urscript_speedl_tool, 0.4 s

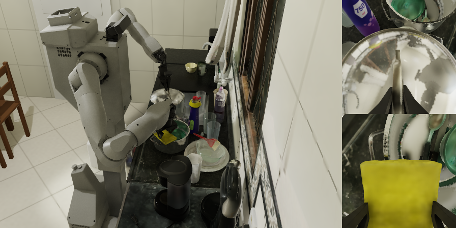R -35 1124 1436, -11 98 13, 80 1 60, 70. L -24 1051 1822, 20 81 -55, -94 0 -33, 13. Camera 1281, 0 56 83, 100 0 0

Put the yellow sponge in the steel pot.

speedl(in_tool([0.081, 0.122, 0.014, -0.01, -0.01, 0.13]), a=5) # right
rq_move(72) # right
speedl(in_tool([0.000, 0.000, 0.000, 0.00, 0.00, 0.00]), a=5) # left
rq_move(255) # left
